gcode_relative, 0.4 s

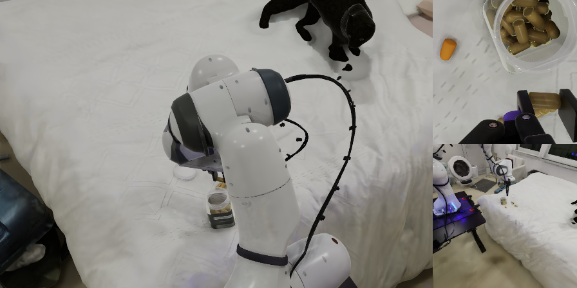R 573 -135 133, 1 -17 -99, 67 73 -12, 26. Camera -607 420 1454, 67 -31 -68, -42 -91 0

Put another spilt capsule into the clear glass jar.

G91 G1 X-8.5 Y12.4 Z-0.1 A-0.6 B0.0 C0.2 S0.4
